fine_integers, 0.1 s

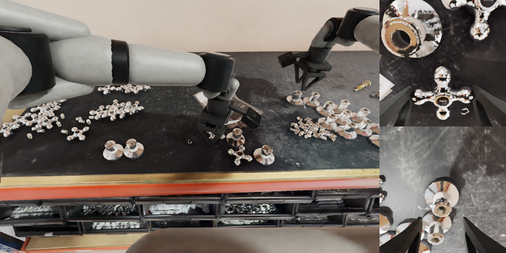R 631 -336 78, 1 0 -100, 100 1 1, 45. L 439 -16 35, -2 1 -100, -91 42 2, 65. Base. Camera 68 58 439, 70 0 -71, 0 -100 0
63092,-33556,7798,22053,22327,146,4503,43893,-1592,3466,16908,-26331,-221,6505,0,0,0

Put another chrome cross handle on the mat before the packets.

63157,-33526,7724,22053,22327,146,4569,43926,-1644,2984,16860,-26363,-216,2445,0,0,3
